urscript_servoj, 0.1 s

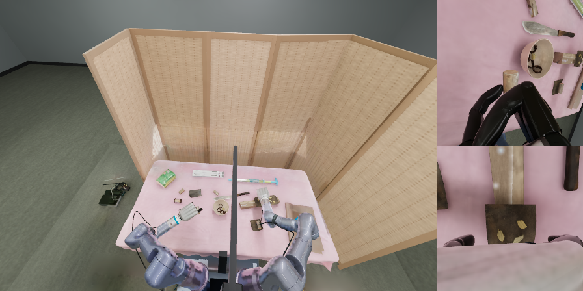R joints 50 -82 24 -87 -13 50 -83, 500 -256 81, 1 0 -100, 98 18 1, 90, tips -14 75 134, -21 150 138, -28 80 91, -40 81 72, -56 80 65. L joints -34 -96 8 -49 110 96 15, 360 180 128, 20 -55 -81, 28 -76 58, 21, tips 28 95 109, 52 117 129, 42 81 77, 52 80 59, 66 80 48. Camera -103 27 1233, 69 4 -72, 8 -100 2
servoj([0.8647, -1.4393, 0.4262, -1.5125, -0.2200, 0.8723, -1.4412]) # right
rq_move(35) # right
set_thumb([-0.014, 0.075, 0.134]) # right
set_index([-0.021, 0.150, 0.138]) # right
set_middle([-0.028, 0.080, 0.091]) # right
set_ring([-0.040, 0.081, 0.072]) # right
set_little([-0.056, 0.080, 0.065]) # right
servoj([-0.5924, -1.6798, 0.1408, -0.8586, 1.9180, 1.6769, 0.2639]) # left
rq_move(203) # left
set_thumb([0.028, 0.095, 0.109]) # left
set_index([0.052, 0.117, 0.129]) # left
set_middle([0.042, 0.081, 0.077]) # left
set_ring([0.052, 0.080, 0.059]) # left
set_little([0.066, 0.080, 0.048]) # left

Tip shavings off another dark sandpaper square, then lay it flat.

servoj([0.8611, -1.4406, 0.4260, -1.5107, -0.2264, 0.8701, -1.4379]) # right
rq_move(20) # right
set_thumb([-0.015, 0.075, 0.134]) # right
set_middle([-0.029, 0.080, 0.091]) # right
rq_move(255) # left
set_thumb([0.029, 0.095, 0.110]) # left
set_middle([0.042, 0.081, 0.076]) # left
